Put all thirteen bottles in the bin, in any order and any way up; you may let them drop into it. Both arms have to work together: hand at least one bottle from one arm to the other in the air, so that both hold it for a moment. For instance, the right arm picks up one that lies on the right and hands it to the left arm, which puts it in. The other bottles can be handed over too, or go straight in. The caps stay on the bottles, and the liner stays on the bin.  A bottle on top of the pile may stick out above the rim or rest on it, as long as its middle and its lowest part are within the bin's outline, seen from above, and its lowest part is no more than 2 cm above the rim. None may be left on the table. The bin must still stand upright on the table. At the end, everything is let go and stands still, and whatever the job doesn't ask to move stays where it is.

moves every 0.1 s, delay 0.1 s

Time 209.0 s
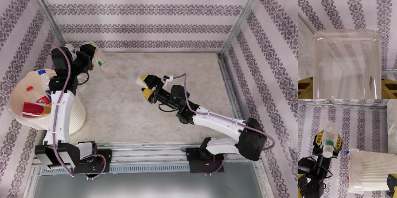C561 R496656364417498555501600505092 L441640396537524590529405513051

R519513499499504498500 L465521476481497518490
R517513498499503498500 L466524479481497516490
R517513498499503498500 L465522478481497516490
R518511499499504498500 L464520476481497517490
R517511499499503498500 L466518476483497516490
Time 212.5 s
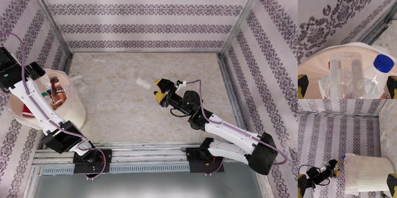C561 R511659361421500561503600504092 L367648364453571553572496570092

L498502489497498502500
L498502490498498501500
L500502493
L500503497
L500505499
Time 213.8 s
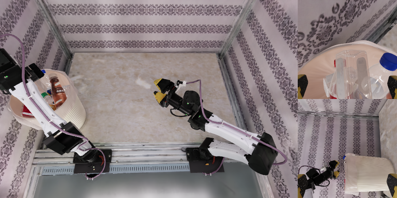C561 R511659361421500561503600504092 L366647361450571550570499571092

L519466503499503500500
L535483504498506498500
L547506503495508495500
L548512502496508495500
L546512499498506497500
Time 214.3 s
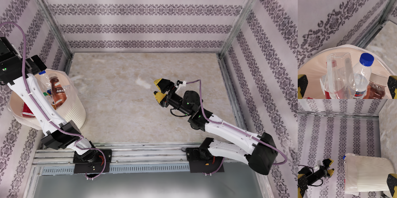C561 R511659361421500561503600504092 L375638365453570554576500565092

L545513499499505498500
L543513502499505499500
L541511504500505499500
L539509506501504499500
L538507506502504500500
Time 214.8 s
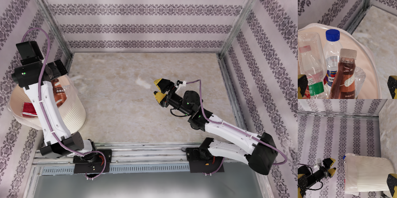C561 R511659361421500561503600504092 L393643366462573557583501555092

L538507507503503500500
L537506507504503500500
L537504509505503500500
L536503510505502500500
L537503510505502500500
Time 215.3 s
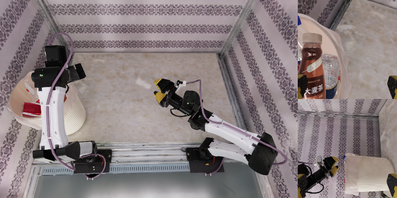C561 R511659361421500561503600504092 L413649369470574560590502543092

L537504510505502499500
L537505510505502499500
L537505510505502499500
L537505511504502499500
L538507513504502499500
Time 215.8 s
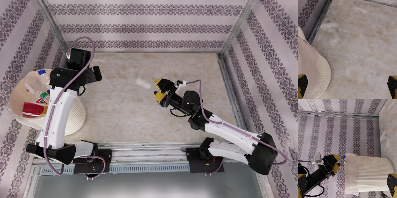C561 R511659361421500561503600504092 L430652371477574563595502533092

L539509514503503499500
L538511515502503499500
L535510514502502499500
L526507512
L521506510502500499500
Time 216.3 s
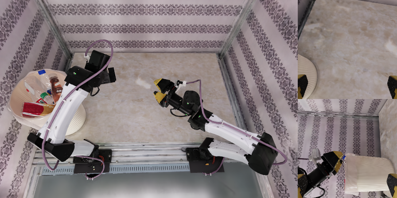C561 R511660361421500561503600504092 L445656374483573566597501524092

L518505509
L513504508
L513505508502499500500
L512504508502500500500
L513504508
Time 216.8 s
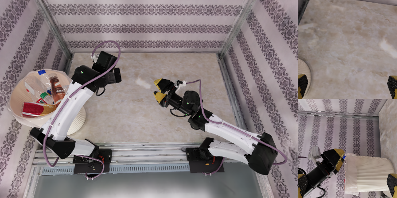C561 R511660361421500561503600504092 L450657375485573566598501522092

L511504507
L511505507
L511504507501500500500
L512504507
L513504507
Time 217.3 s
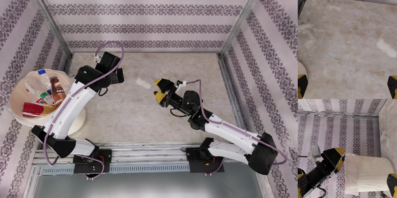C561 R511660361421500561503600504092 L454658376486573567598501520092

L511503507
L508502507
L505500506
L505499506
L505499506
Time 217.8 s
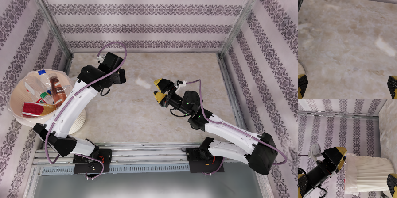C561 R511660361421500561503600504092 L455659377487574566598501519092

L505499506
L504499505
L502498503
L501497502
L500498501
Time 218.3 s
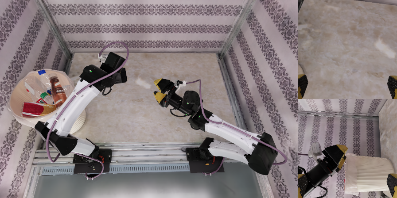C561 R511660361421500561503600504092 L457659378486573567598501520092

L500498500
hold
hold
hold
hold
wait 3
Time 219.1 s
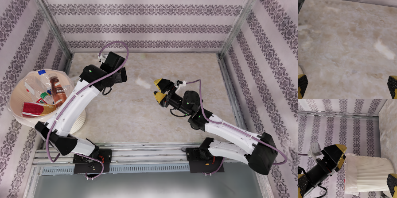C561 R511660361421500561503600504092 L457659378486572568598500521092

hold
hold
hold
hold
hold
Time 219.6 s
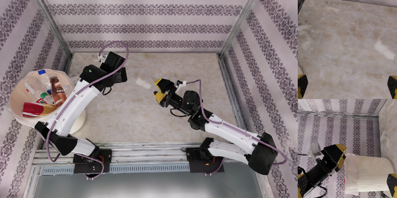C561 R511660361421500561503600504092 L457659378486572568598500521092

done
